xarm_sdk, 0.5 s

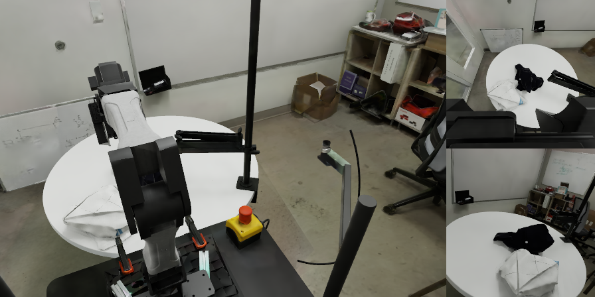R 343 5 387, 76 0 -65, 1 -100 1, 73. Camera -391 38 847, 74 -33 -58, -41 -91 0
arm.set_servo_cartesian([342.8, 4.7, 387.3, 179.1, -49.3, 1.4])
arm.set_gripper_position(836)

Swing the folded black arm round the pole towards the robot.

arm.set_servo_cartesian([369.9, -31.0, 370.0, 197.4, -39.4, -32.9])
